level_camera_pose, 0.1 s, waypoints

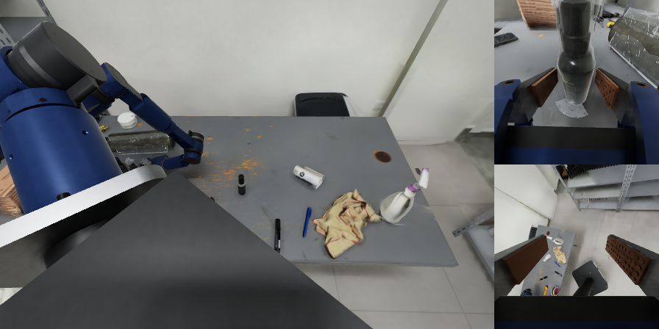R 573 103 -162, 37 81 46, 25 39 -89, 75. L -481 809 602, -85 50 19, 22 0 98, 54. Base. Head 40 51. Camera 871, -1 78 62, 100 1 0
R643526209537581546525539411075 L380702400415550519522500598054 B500500500 E500500

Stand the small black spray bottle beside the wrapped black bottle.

L380702400415550520523500597054 E498500
